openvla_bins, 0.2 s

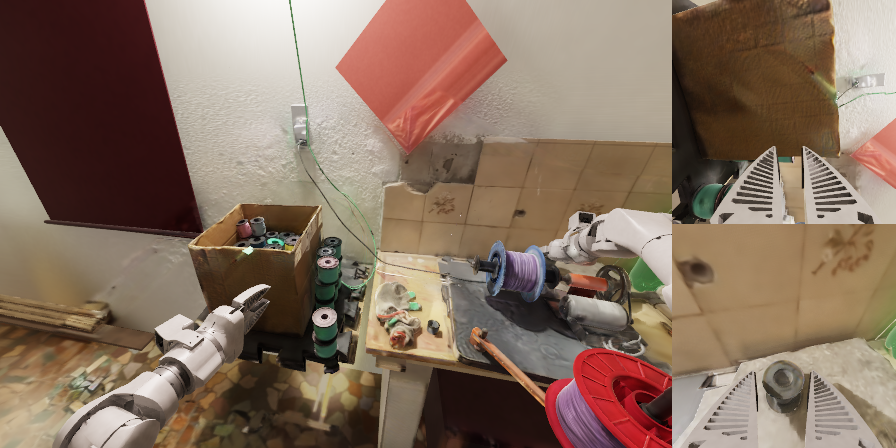R 697 108 873, 32 26 91, 91 18 -38, 69. L -168 167 627, 31 -27 91, 14 -94 -32, 31. Base. Camera 613, 0 -89 -45

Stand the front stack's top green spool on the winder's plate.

127 118 122 129 128 128 148 128 128 128 128 128 128 67 128 128 128
